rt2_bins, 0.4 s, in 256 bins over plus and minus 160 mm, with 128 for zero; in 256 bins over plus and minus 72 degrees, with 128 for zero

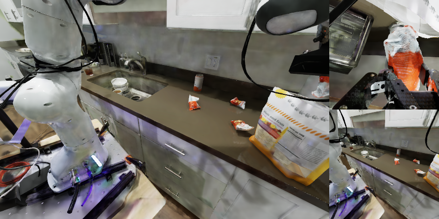R 586 -548 350, 70 -21 -68, 12 98 -18, 40. Camera -8 -485 481, 56 60 -57, 73 -68 0

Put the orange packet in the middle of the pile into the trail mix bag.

0 127 128 113 128 128 128 252
